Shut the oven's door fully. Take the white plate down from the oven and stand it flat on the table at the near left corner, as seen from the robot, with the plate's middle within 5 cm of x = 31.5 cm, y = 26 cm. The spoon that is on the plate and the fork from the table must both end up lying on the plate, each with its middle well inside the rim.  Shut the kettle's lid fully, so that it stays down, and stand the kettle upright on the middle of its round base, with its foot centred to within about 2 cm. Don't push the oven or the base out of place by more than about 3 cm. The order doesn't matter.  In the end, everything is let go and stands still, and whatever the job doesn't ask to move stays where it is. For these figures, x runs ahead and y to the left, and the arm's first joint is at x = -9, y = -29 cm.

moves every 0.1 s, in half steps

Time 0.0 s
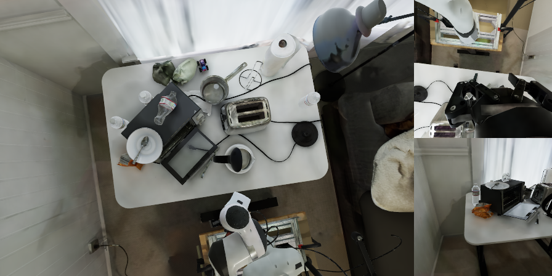C586 R526780185500597477405493470084e584705097

R498504513502510498460
R497510523504520497460
R494520550507544493460
R493528575510562490460
R490536592514578487460
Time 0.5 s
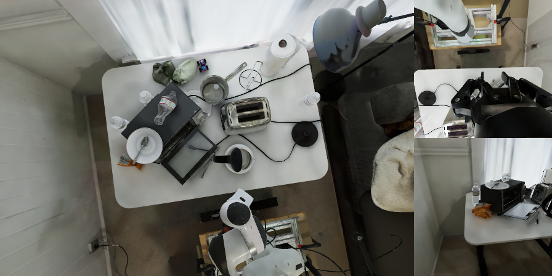C586 R525782190499598479401496485052e581704098

R488542599513584485460
R484542601513588485460
R482540602513590485467
R480538604514592487477
R479534606512592487487
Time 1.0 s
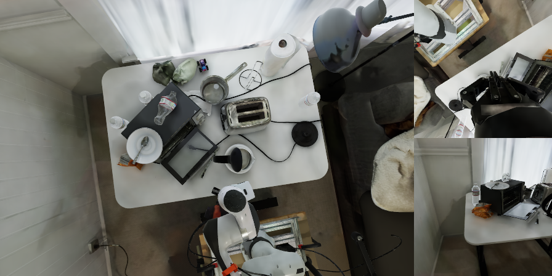C586 R524791209501600490410505544001e570700107

R479532608512592487500
R479532608512590487500
R482534610514590487500
R484534611513590485500
R484534610513588485500
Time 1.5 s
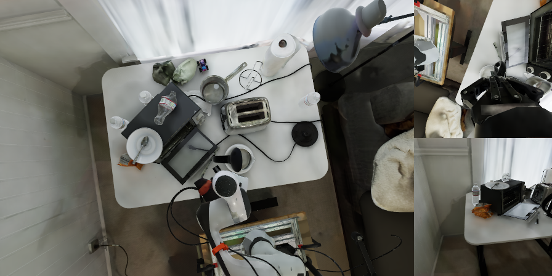C586 R522798227506600497449505586000e561697120

R484532610511586485500
R484530599510576488500
R482526591510568490500
R485520575507552494500
R485514558507540496500
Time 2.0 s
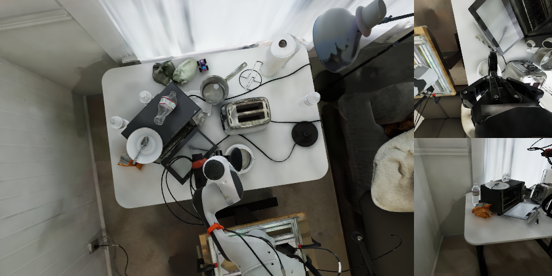C586 R521803241513599499490502600000e559695137

R488504539504524499500
R491498526504514499500
R493494518504508499500
R495494513
R496494511
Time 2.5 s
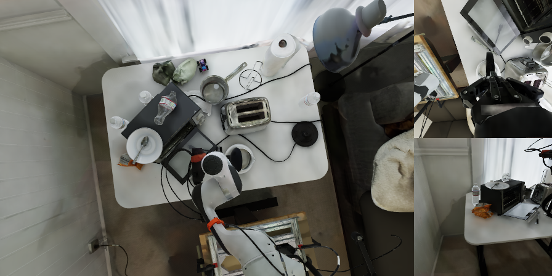C586 R520804244513599499498501600000e559695142

R498494511
R498496511
R500498508
R499500504
hold
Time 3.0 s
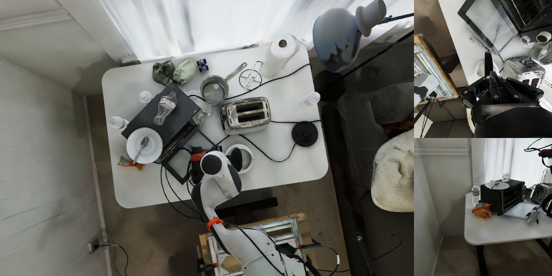C586 R520803246514599500499500600000e559696142

hold
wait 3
R518502500
R535502501
R572504502
R602508500
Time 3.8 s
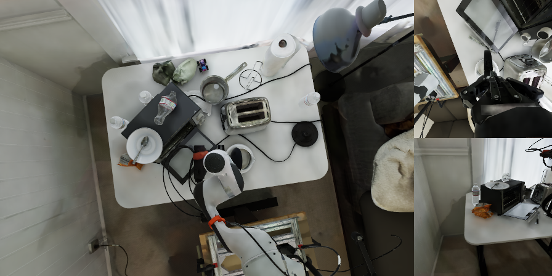C586 R522804246514599500501500600000e560696143

R620516496
R623522491
R605538487500498500500
R592552483
R568562482
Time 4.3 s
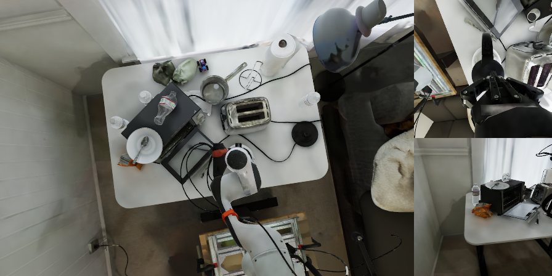C586 R543810248514599499502500600000e561695142

R552566483
R530558486
R518550488
R512542489
R508538488
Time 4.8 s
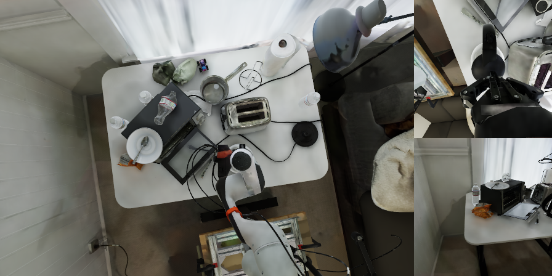C586 R547818248514599500501500600000e562695144

R508536488
R508536488
R508536488
R506534489
R506532489
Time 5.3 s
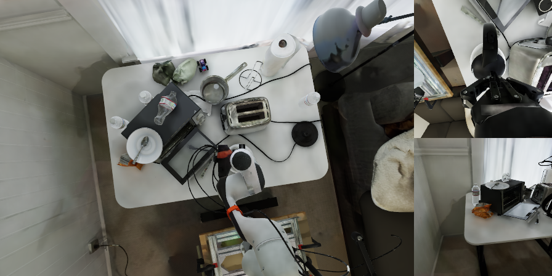C586 R547820248514599500500500600000e563696146

R505536487
R505536485
R505536485
R503518483
R501498484
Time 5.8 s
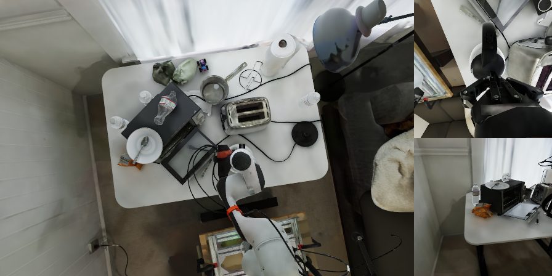C586 R547820248515599501500499600000e563696146

R492474483496500503540
R484452483496500503540
R460448482496500501540
R439450480496498501540
R436464478496498501540
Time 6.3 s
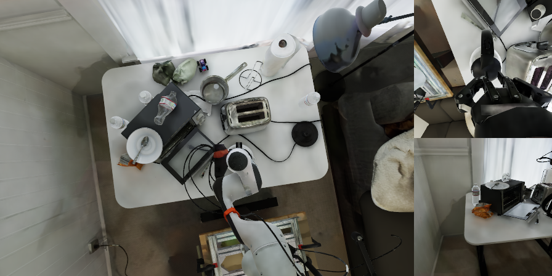C586 R542815249514599502499498600035e562695144

R442478477496500501533
R467486478494502501524
R484492481494504499514
R496492480494504499505
R498494482494502501500
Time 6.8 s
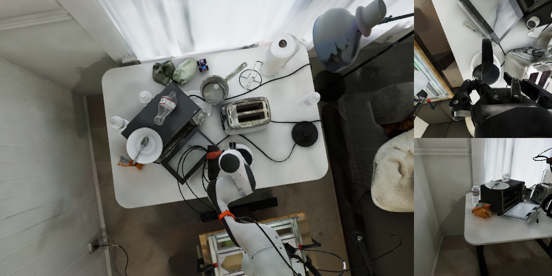C586 R536814248514599503499497600063e561695143

R498494482494502501500
R498494482494502501500
R498494482494502501500
R499494486
R500494490
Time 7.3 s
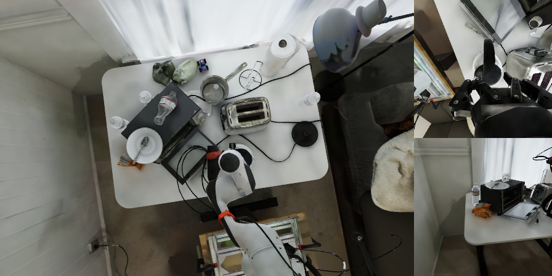C586 R536814247514599501500499600063e561695143

R503494493
R504496497
R504498499
hold
hold
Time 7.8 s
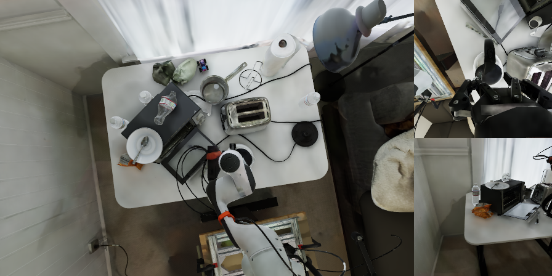C586 R536813246514599500501500600063e561695142

hold
hold
hold
hold
R485510497500500498500
R469518498499498496500
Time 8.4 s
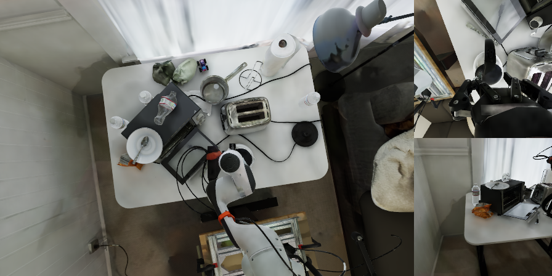C586 R535813246514599500499500600063e561695143

R455544499501498494500
R449568502500500492500
R461598508501502494500
R473620516
R486616519
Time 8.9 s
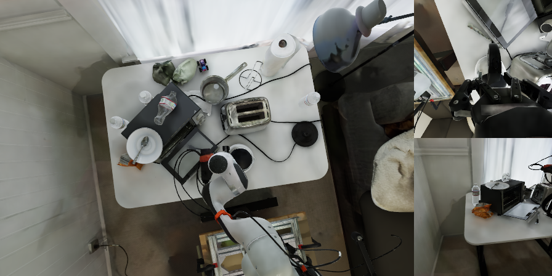C586 R531822244519598499498501600063e562696150

R491606518
R493578518505504503500
R496556519505504503500
R494534520507502503500
R495520517507502503500
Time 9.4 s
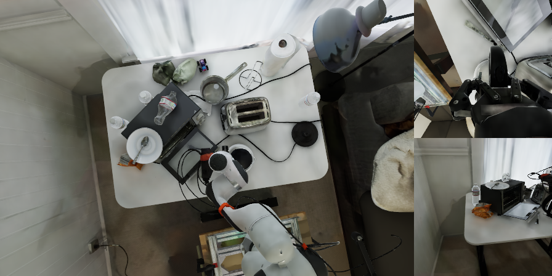C586 R531836244518598498498503600063e565699162

R495512515507502503500
R495510515507504503500
R495510515507504503460
R495510515507504503460
R496510511504502501460
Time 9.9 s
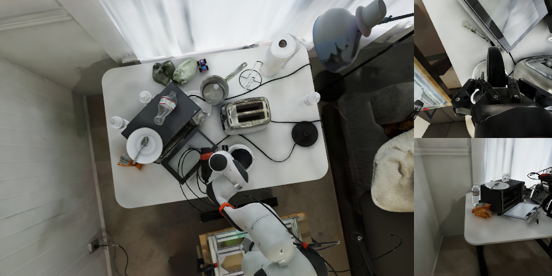C586 R530836246517598500499500600045e565699162

R499510504502502500460
R502508500500500500460
R502506500498500500461
R502508500498500500461
R502508500498500500461
R502508500
R502506500
R502506500
R502508500
R502508500
R502506500
R502506500
R502506500
R502508500
R502508500
R502506500
R502508500
R502500500
R502492500500500498490
R502478500499500494490
R502466500498500492490
R502448500498500490490
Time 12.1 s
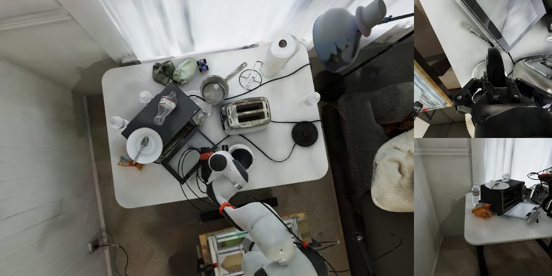C586 R530837246518598500499500600039e565699163

R502430500500500488490
R502410500500500490490
R496388503502500491490
R495380507502498491490
R495380507504494491490
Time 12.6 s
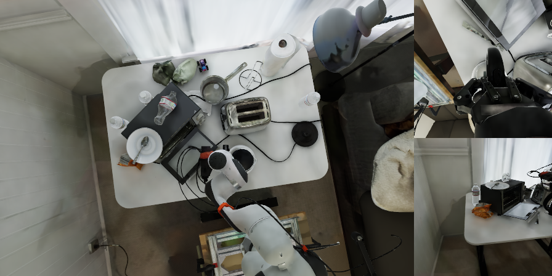C586 R531833246519598498502502600039e564699161

R497396505505494493490
R496414501503494493490
R498428498503494493490
R498434498501494494490
R496436499501494496490
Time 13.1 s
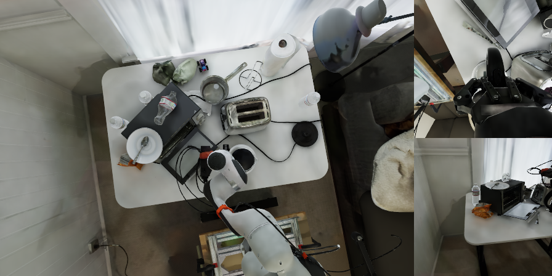C586 R531828246520598499502501600039e564698157

R496436499503494495490
R496440501503496495490
R500450502503496493490
R506466501503498495490
R508484500
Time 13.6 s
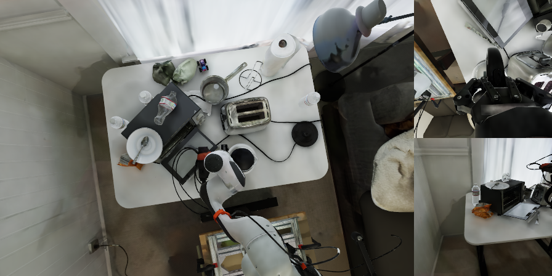C586 R529819246522598500499500600039e562697151

R508500500
R506510499
R504514499
R504512501
R503510504
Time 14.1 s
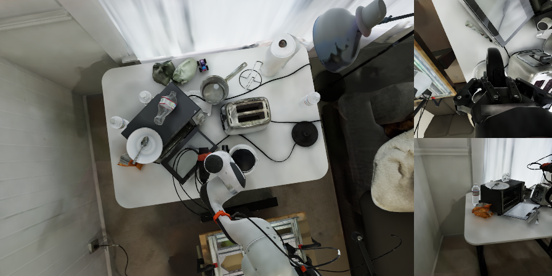C586 R530819245523597500499500600039e562696150

R499506506
R497504507
R495502507
R495502507
R495500507
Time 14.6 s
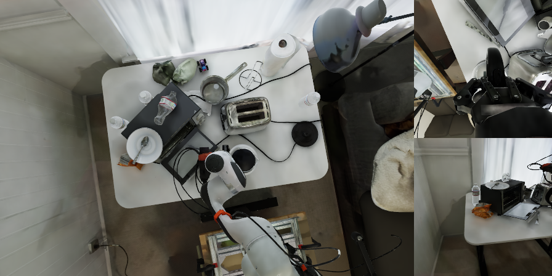C586 R531820245522597500499500600039e562696151

R495500507
R497500505
hold
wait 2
R513498505
R528498509
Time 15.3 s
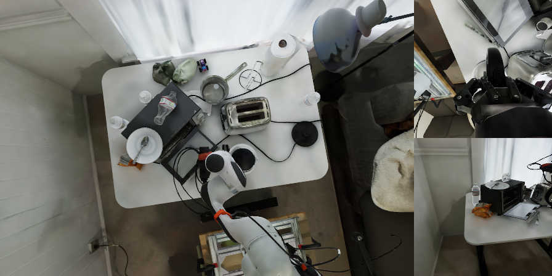C586 R531820246522598500499500600039e562696151

R560498514
R588498519
R617500523
R635500523500500500490
R646500523
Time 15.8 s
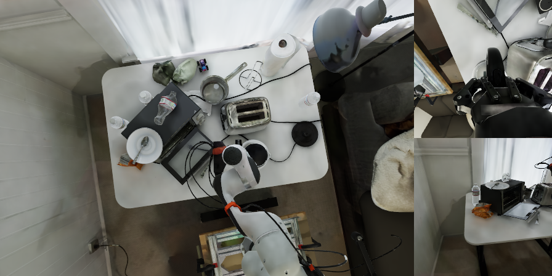C586 R548820252520598499500501600039e565696152

R646498523
R642496526502498500490
R639496529
R635498534
R633500540
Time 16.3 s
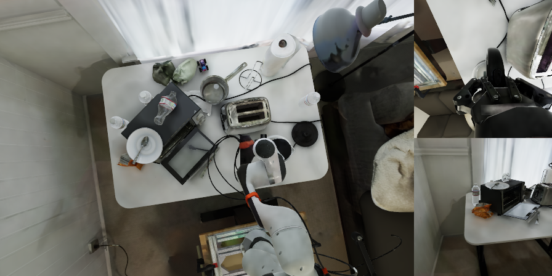C586 R573820257520598499500501600039e569696153

R630502549502498500490
R628504557
R627504564500498502490
R626506568
R625506570
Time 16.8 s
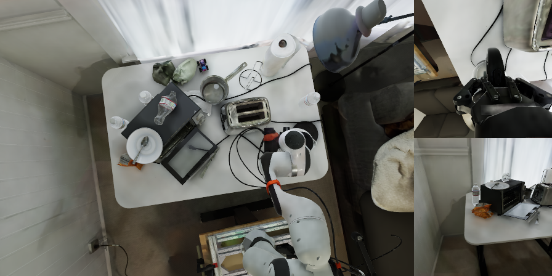C586 R601819267519598500500500600039e577699161

R621508571500498502490
R610510567
R599514563
R572532551
R548548537
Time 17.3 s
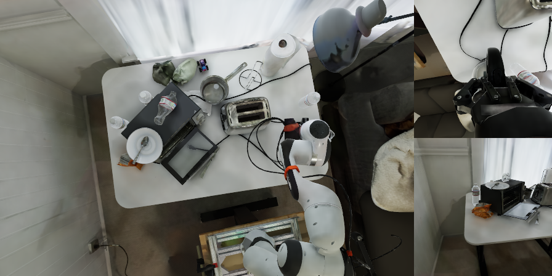C586 R621821277518598501500499600039e585704170

R523558522
R507560515
R500550510
R498538509
R497528507
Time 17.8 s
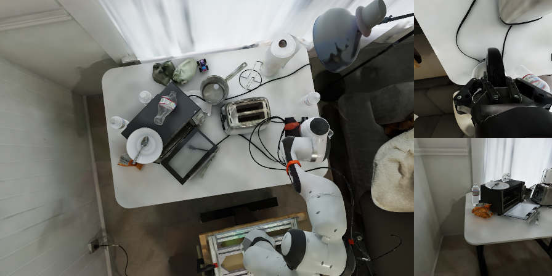C586 R623830278517599499499501600039e589708176

R499524506
R497522505
R496526503
R496526503
R496526501
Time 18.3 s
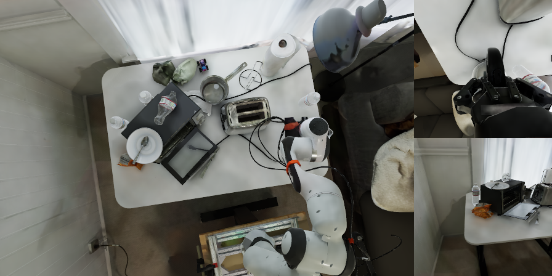C586 R623831279517599500498501600039e589708177

R496526501
R494524501
R494524501
R494524501
R496524499
R495522497
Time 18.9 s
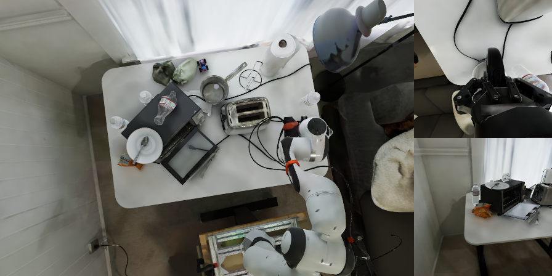C586 R623832280519598501499500600039e589708177

R497520495
R496520493
R496518493
R496518493
R496518493498498502520
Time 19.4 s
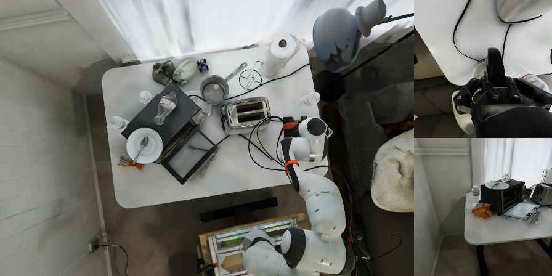C586 R623832280519598501500499600039e588708177

R496518493496498503520
R496518493496498503520
R496514493498498502514
R494492491
R490470492
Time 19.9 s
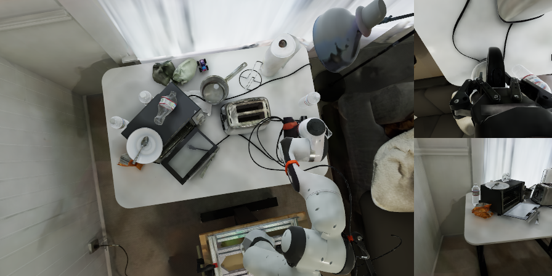C586 R623833280519598501499499600059e588708177

R480422492
R472376491
R456342483493494504500
R444326475488488502500
R423348463482468500500
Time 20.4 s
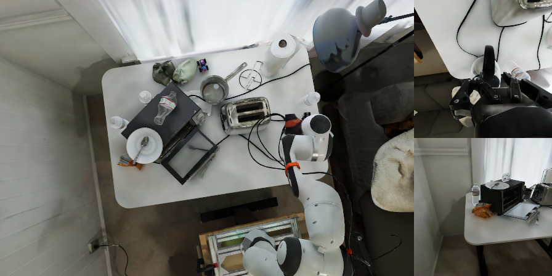C586 R620813282521598502495499600059e584704171

R409380453475452497500
R397426444468434494500
R394458440463426491500
R399480437463420487500
R407492433460416486500
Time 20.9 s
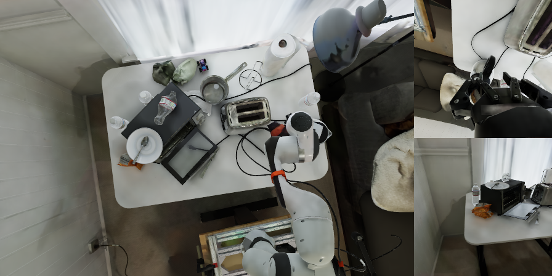C586 R602800277528596497455515588059e576700163

R410494431462416483500
R412492428462416483500
R411490426463416481500
R411488424463414481500
R409486425465414479500
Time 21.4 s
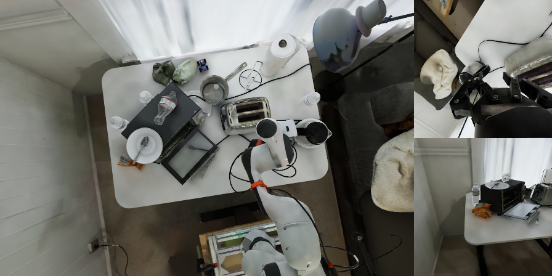C586 R584801271539592498420536548059e571698159

R409486425465416479500
R405486424469416476500
R403488424470416475500
R396488423472416475500
R395488424474416475500
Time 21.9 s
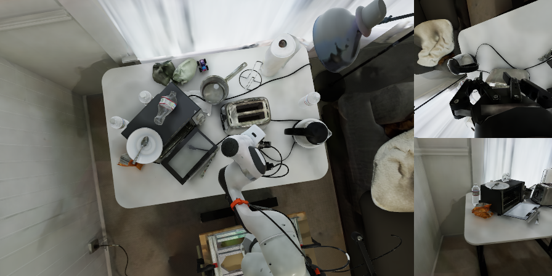C586 R563801262550587508414550494059e565696152

R387488425478414474476
R381490428482414473476
R369492429489414474479
R361496430495414475489
R353496432501420475500
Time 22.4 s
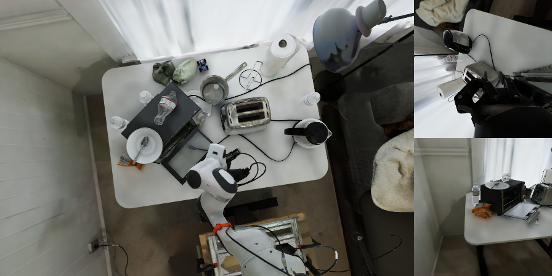C586 R535801252552580530438559448035e561695143

R351498432505424476500
R348498437512432479500
R347500441519438484500
R344502446526448489500
R341506449529456492500
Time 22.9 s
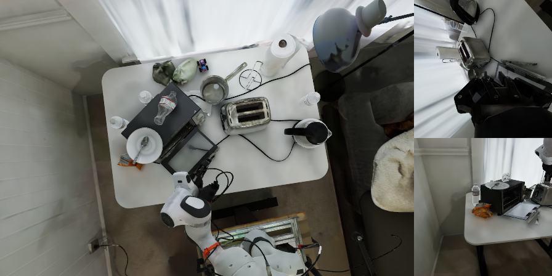C586 R503801241540570559471571436035e557696139

R335512452532460496500
R330514455532462498500
R328514460533466499500
R325512462533468499500
R321514465531468500500
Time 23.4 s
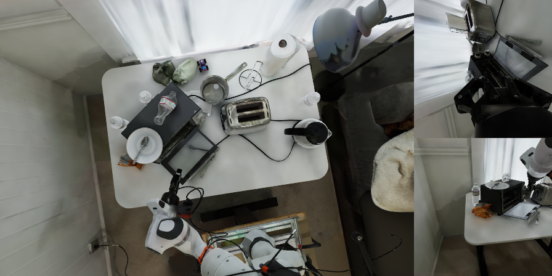C586 R470803232520553582490585447035e551699149

R318516468531468500500
R327528482531470500500
R338538494529474500500
R366546515525480501500
R391548528520484500500
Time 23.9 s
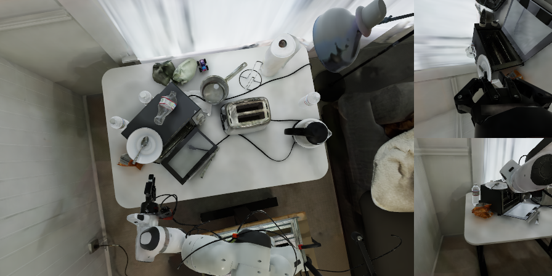C586 R439808228498537593501593463035e537709167

R423536532516490501500
R447522529515496501500
R469504521511502502500
R486490511509504502500
R495482505507506503500
